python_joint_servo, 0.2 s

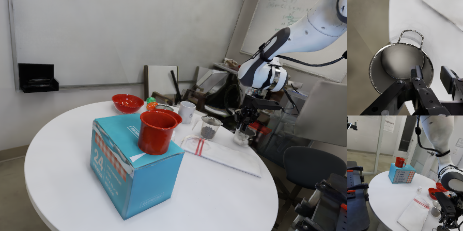R joints -24 60 -15 -84 19 140 -18, 554 -412 84, -3 1 -100, 48 88 0, 31. Camera 247 500 464, 57 -72 -41, -69 -68 23
arm.servo_j([-0.420, 1.056, -0.263, -1.459, 0.339, 2.447, -0.307])
arm.gripper.move(0.031)

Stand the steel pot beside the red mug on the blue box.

arm.servo_j([-0.427, 1.108, -0.251, -1.420, 0.353, 2.487, -0.296])
arm.gripper.move(0.032)
